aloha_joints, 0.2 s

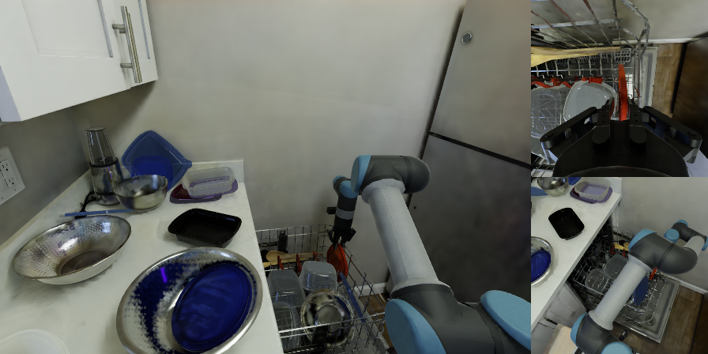R joints -198 -22 54 61 87 167, 628 -49 -223, -4 6 -100, -9 -99 -6, 24. Camera -174 526 534, 88 -25 -41, -27 -96 1
[-3.454, -0.376, 0.936, 1.072, 1.521, 2.914, 0.29]

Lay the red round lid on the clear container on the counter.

[-3.435, -0.317, 0.837, 1.161, 1.563, 2.925, 0.26]
